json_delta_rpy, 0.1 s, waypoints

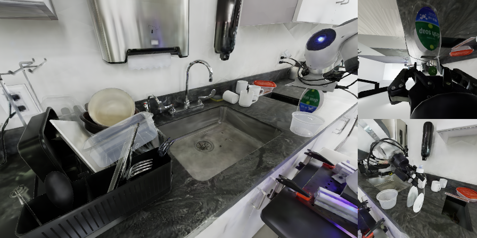R 318 -299 202, 5 -85 -52, 100 6 -2, 63. Camera 104 668 393, 74 -47 -49, -54 -84 -2

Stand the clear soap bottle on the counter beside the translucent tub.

{"arm": {"position": {"x": -2.6, "y": 2.5, "z": -3.6}, "rotation": {"roll": -0.9, "pitch": -1.1, "yaw": 0.4}, "grip": 0.28}}
